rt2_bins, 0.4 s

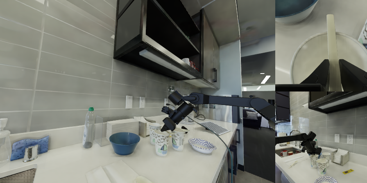R 533 77 129, 62 22 -75, 33 -94 0, 7. Camera 225 553 294, 75 -66 8, -66 -75 6

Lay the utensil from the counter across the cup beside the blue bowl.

0 128 128 128 127 128 129 159
